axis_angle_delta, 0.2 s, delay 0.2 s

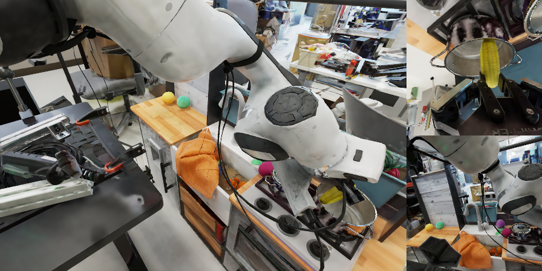R 705 -511 240, 61 -28 -74, 52 85 11, 28. Camera 238 -545 633, 50 63 -60, 79 -62 1

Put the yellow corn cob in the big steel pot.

position: 1.1 -1.0 -2.6; rotation: -0.69 -0.68 0.26 2.4; gripper: 0.0
